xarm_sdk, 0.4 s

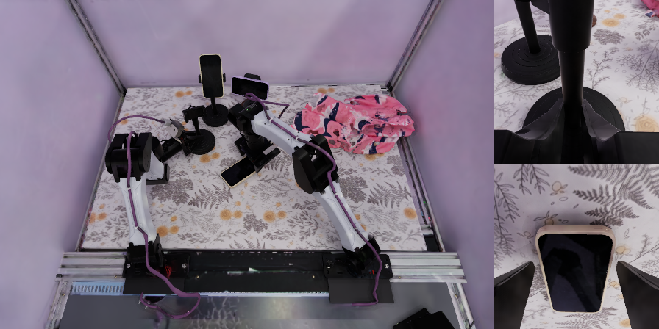R 365 12 31, 10 -12 -99, -79 -61 -1, 86. L 466 208 50, 66 -75 2, -75 -66 -1, 16. Camera -185 -8 955, 50 3 -87, 1 -100 -3
right.set_servo_cartesian([364.8, 11.9, 30.8, -179.7, -9.1, -52.3])
right.set_gripper_position(848)
left.set_servo_cartesian([466.1, 208.4, 50.4, -32.5, -88.9, 164.0])
left.set_gripper_position(157)

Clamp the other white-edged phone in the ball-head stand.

right.set_servo_cartesian([364.9, 12.2, 26.2, -179.6, -9.7, -52.8])
right.set_gripper_position(850)
left.set_servo_cartesian([464.0, 207.4, 45.4, 79.0, -89.4, 52.4])
left.set_gripper_position(0)
